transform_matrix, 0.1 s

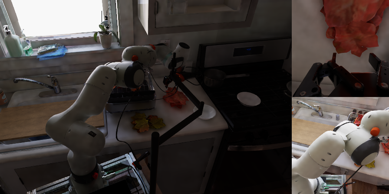R 397 -693 73, 23 3 -97, 1 100 4, 74. Camera -635 10 936, 71 -35 -61, -44 -90 1
matrix: -0.973 0.007 0.229 0.397 0.015 0.999 0.033 -0.693 -0.228 0.036 -0.973 0.073; gripper: 0.074

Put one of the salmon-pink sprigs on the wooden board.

matrix: -0.981 0.034 0.192 0.396 0.040 0.999 0.024 -0.698 -0.191 0.032 -0.981 0.061
